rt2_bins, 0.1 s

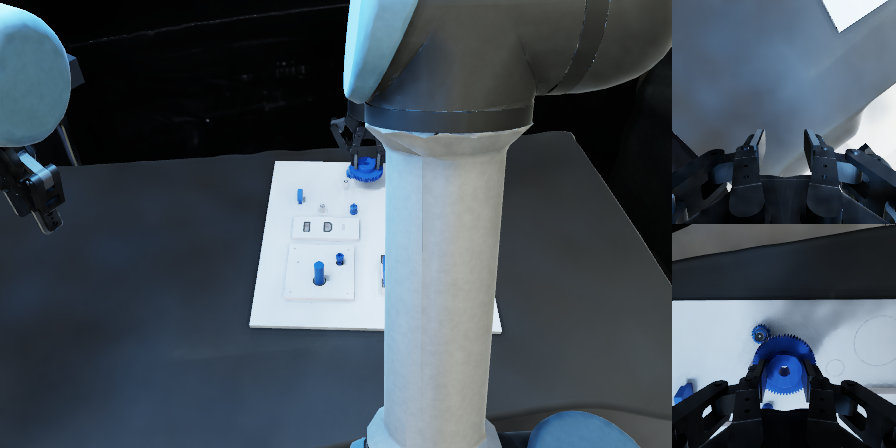R 627 -183 72, 1 0 -100, -19 -98 0, 31. L 328 247 311, 0 2 -100, -69 -72 -2, 36. Camera -124 0 723, 67 -11 -73, -16 -99 0

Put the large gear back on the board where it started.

0 127 117 126 128 128 128 254 128 128 128 128 128 128 148
